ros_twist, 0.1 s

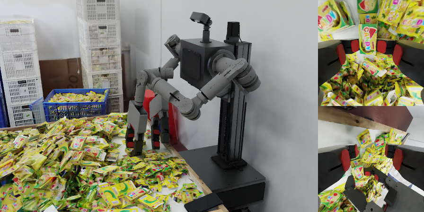R 338 154 64, 19 65 -73, -15 76 64, 106. L 493 134 24, 11 -10 -99, 2 99 -10, 25. Camera 903 1675 883, -32 -88 -34, -94 34 0

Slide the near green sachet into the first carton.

right_twist: {linear: {x: 0.047, y: 0.006, z: -0.008}, angular: {x: -0.05, y: 0.43, z: -0.08}}
right_gripper: {position: 0.106}
left_twist: {linear: {x: 0.000, y: 0.000, z: 0.000}, angular: {x: 0.00, y: 0.00, z: 0.00}}
left_gripper: {position: 0.015}
